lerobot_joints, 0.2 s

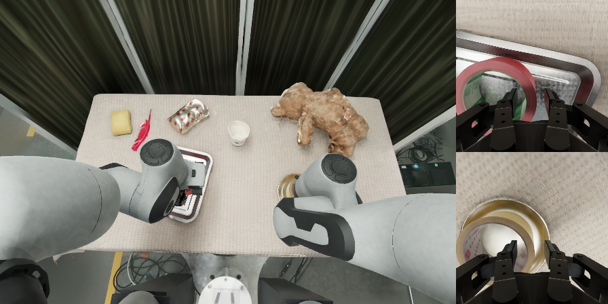R joints -6 3 11 -164 -2 166 85, 356 -213 52, 0 0 -100, -84 54 0, 36. L joints -4 7 -9 -158 4 165 26, 373 157 44, -1 0 -100, -100 -3 1, 36. Camera 185 -4 837, 39 2 -92, 5 -100 -1
{"right_j1.pos": -6.4, "right_j2.pos": 2.5, "right_j3.pos": 11.4, "right_j4.pos": -163.7, "right_j5.pos": -1.8, "right_j6.pos": 166.3, "right_j7.pos": 84.8, "right_grip.pos": 42, "left_j1.pos": -4.1, "left_j2.pos": 7.3, "left_j3.pos": -9.0, "left_j4.pos": -158.2, "left_j5.pos": 4.2, "left_j6.pos": 165.1, "left_j7.pos": 26.5, "left_grip.pos": 42}

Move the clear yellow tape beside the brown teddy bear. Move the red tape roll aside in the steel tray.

{"right_j1.pos": -6.4, "right_j2.pos": 2.5, "right_j3.pos": 11.4, "right_j4.pos": -163.6, "right_j5.pos": -1.8, "right_j6.pos": 166.3, "right_j7.pos": 84.6, "right_grip.pos": 43, "left_j1.pos": -4.1, "left_j2.pos": 7.2, "left_j3.pos": -9.0, "left_j4.pos": -158.2, "left_j5.pos": 4.2, "left_j6.pos": 165.0, "left_j7.pos": 26.5, "left_grip.pos": 42}
